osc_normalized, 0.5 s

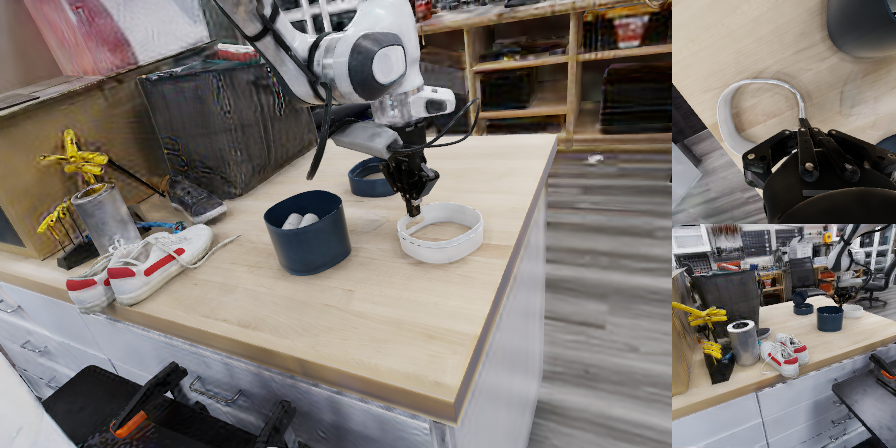R 635 -111 47, -2 0 -100, 45 89 -1, 2. Camera -24 -415 431, 72 52 -47, 48 -85 -21

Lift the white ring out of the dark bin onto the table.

[-0.001, 0.000, 0.006, 0.000, 0.000, 0.000, 1.00]
